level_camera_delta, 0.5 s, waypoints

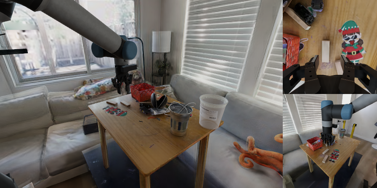R -113 311 799, 0 100 1, -72 1 -69, 46. Camera 421, -1 39 92, 100 2 0

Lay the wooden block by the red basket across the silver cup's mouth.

R501527516499509500500
